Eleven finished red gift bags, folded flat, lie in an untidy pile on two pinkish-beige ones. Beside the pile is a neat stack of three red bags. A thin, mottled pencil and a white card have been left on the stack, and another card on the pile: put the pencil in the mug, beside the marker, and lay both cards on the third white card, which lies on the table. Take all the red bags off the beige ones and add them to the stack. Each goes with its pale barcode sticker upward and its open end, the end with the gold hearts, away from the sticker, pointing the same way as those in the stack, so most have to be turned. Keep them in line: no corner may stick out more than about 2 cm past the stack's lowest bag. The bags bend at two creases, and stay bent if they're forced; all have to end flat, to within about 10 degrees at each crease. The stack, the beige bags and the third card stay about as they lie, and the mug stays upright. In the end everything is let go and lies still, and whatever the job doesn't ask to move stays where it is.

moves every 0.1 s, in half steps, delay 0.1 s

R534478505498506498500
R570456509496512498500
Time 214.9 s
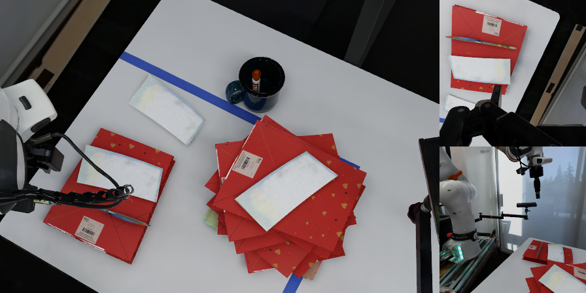C566 R416732344492599514402490516088e447643220

R598452512494516496500
R610454510494518496500
R608464506494516494500
R604474502494512494500
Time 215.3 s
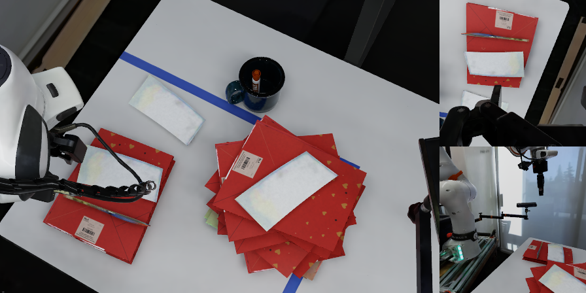C566 R428727347493599513404490525088e446643220

R604480502492512494500
R602484502492512494500
R604490504492512494500
R604494506492510496500
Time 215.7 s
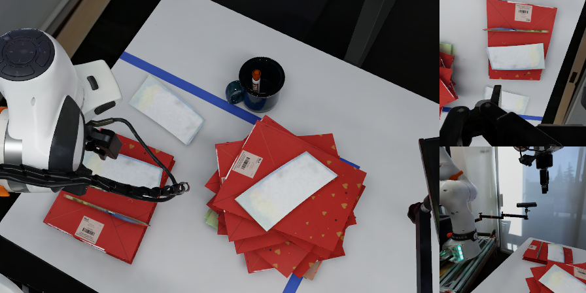C566 R442725348496599512406492532088e446642221

R602496508490510496500
R602500508490510496500
R604500510490512496500
R602502510490512496500
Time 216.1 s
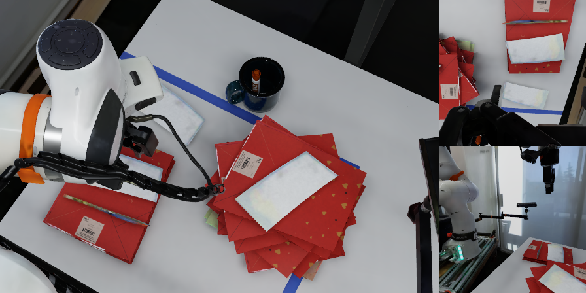C566 R459725350498599510409494540088e447641225

R602504510490512496500
R602506510490510496500
R602508508490510496500
R602510508490510496500
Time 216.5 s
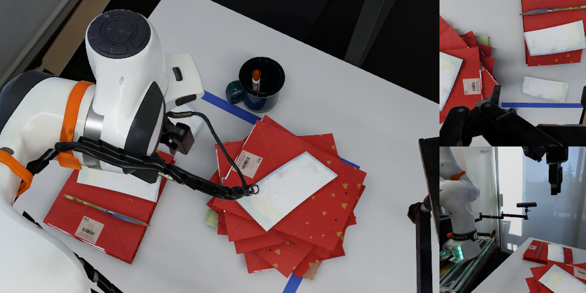C566 R471726352500600509411496546088e448640230

R602512510490512496500
R602514510490512496500
R602516512490512496500
R602520512490510496500
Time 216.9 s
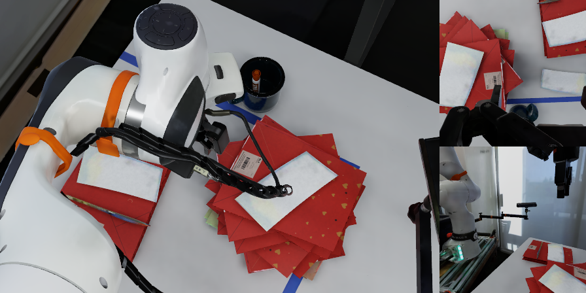C566 R486728354501600506415498553088e450640236

R600520514490510496500
R602524514492510494500
R602528516492512494500
R600530516492512494500
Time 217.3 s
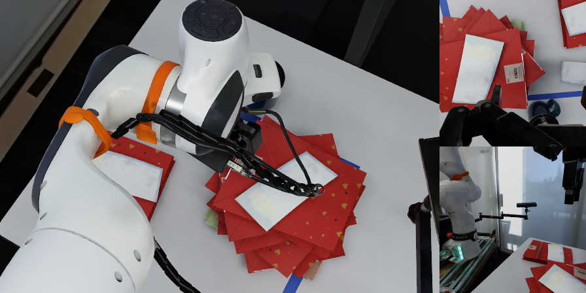C566 R499731355503600502419501559088e453639244

R600534518494512496500
R600538520494512496500
R600540520494512494500
R598546518494512494500
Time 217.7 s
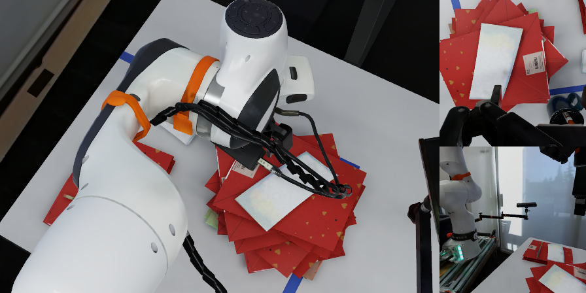C566 R513736356504600499424503565088e457640253

R596550518494512494500
R592552518494512494500
R588560516494514494500
R586564516494514494500
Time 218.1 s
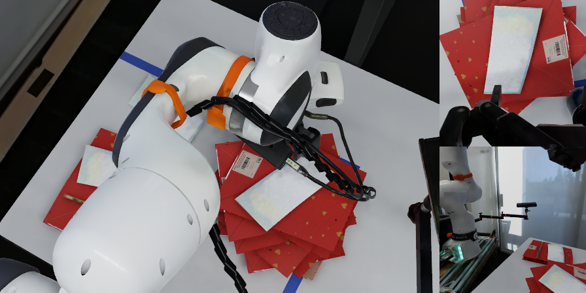C566 R526745358505600496428506570088e463643263

R582568514494514494500
R574574515492516494500
R566580513492516494500
R556578513494516494500
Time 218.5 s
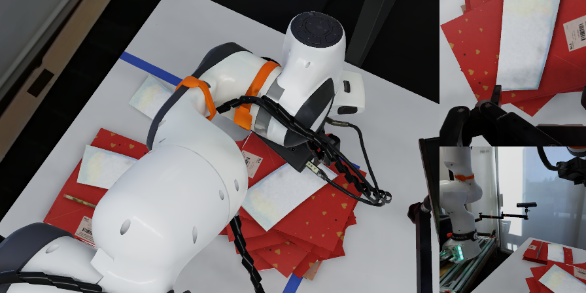C566 R536755360505600493433508574088e468647271

R544560509496514494500
R534552507496512494500
R526544503496510494500
R520538504496510494500
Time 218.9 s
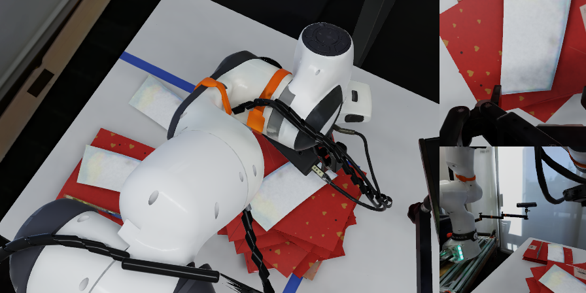C566 R540764361506599491437510577088e472650277

R518536502498510494500
R518530500498508494500
R516526500498506494500
R516522498498506494500
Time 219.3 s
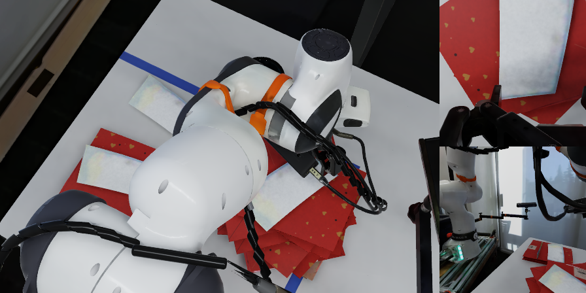C566 R541769361506599490439511578088e473652280

R514520498498506494500
R514518498498506496500
R514518498498506496500
R514512498498504496500
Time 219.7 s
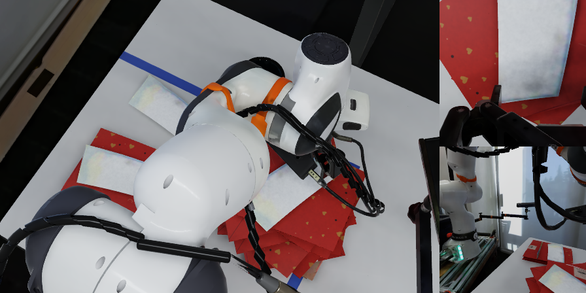C566 R542773361506599490440512579088e474653282

R512508500498504496500
R510504500498504496500
R510502500498504496500
R510500498
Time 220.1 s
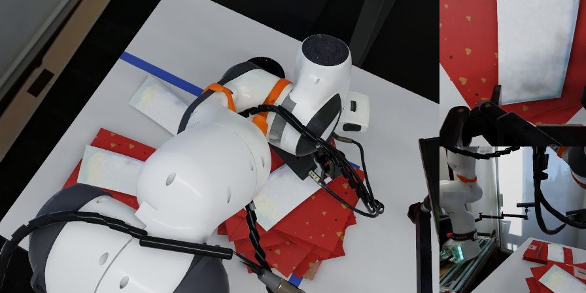C566 R542774361506599489441512580088e474654282

R510500498
R508500498
R504500498
hold
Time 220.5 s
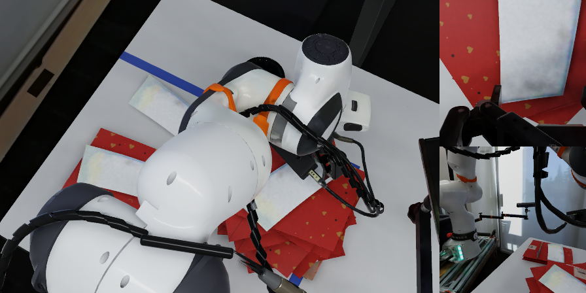C566 R543774361507599489442513580088e474654283

hold
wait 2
R500518500
R502536498
R504540496
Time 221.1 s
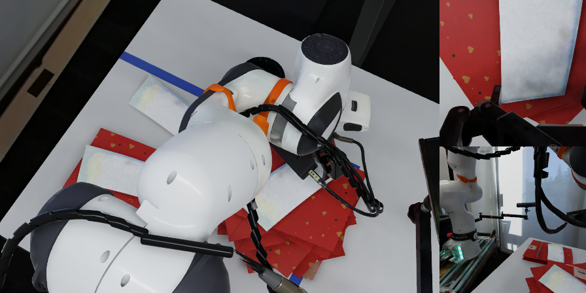C566 R543774361508599488442514580088e475654283

R506540496
R508526490
R510514486
R508508486510498506500
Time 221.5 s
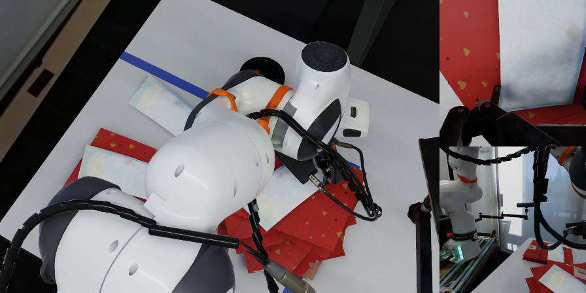C566 R544780360508599487442515580088e476656285

R504508490520498512500
R498510490524498516500
R492510492524496518500
R486502492518496514500
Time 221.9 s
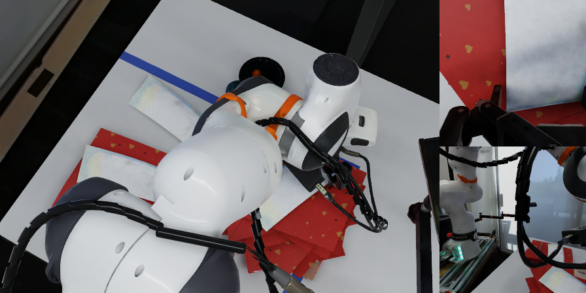C566 R547782360505600493443509582088e477656285

R482498494512496510500
R480494496510496508460
R480492496508496508460
R480492494508496506460
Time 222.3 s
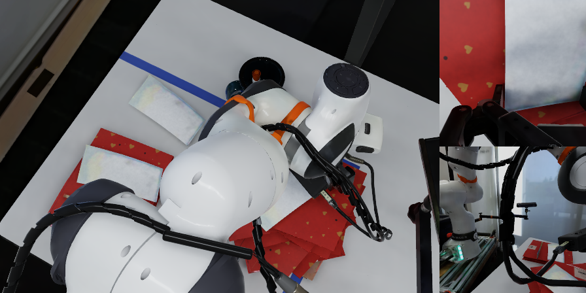C566 R547782360503600497443504582083e479656284

R482494490506496506460
R484494490506496506460
R486496492504498504460
R492496496
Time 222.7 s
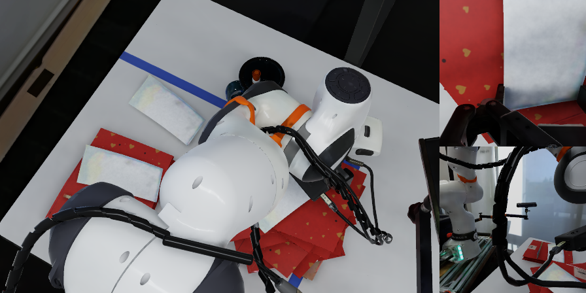C566 R546782359500600499442501581081e478655282

R496498500
hold
R502500504
R504478504
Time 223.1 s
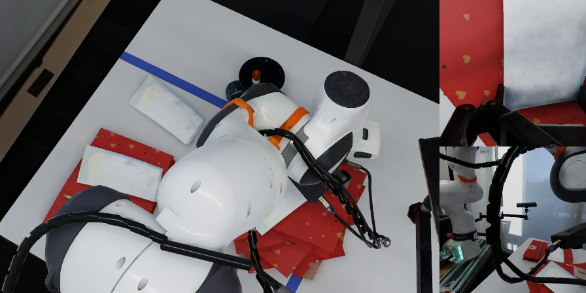C566 R545781359500600500441500581081e478654280

R504456504
R492420510500514500490
R478390514498528500490
R447384529496540502490
R423390544494548502490
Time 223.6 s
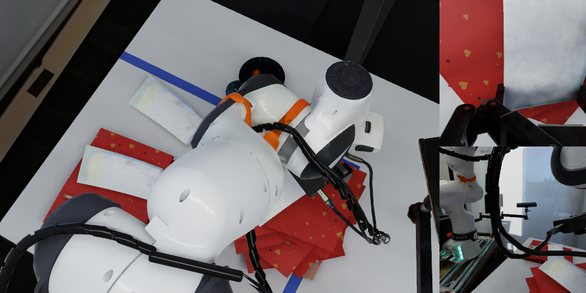C566 R543772361500600502446498584081e475651278

R413420550494546500490
R415448550492544500490
R429470541492540498490
R435486539490538498490
